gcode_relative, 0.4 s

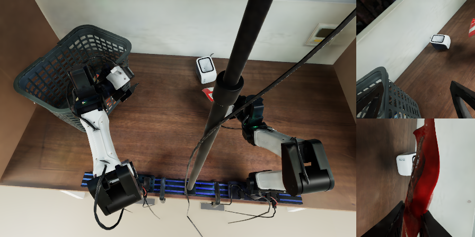R 367 -135 159, 87 37 -33, 34 5 94, 16. L 308 260 327, 83 -46 -30, -55 -66 -51, 85. Camera -191 47 913, 50 3 -87, 7 -100 1

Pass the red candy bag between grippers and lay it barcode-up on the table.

T1 G91 G1 X0.7 Y-79.3 Z-53.1 A-3.2 B1.5 C-14.9 S1.3
T2 G91 G1 X19.3 Y55.5 Z14.2 A-14.7 B20.0 C8.1 S85.6
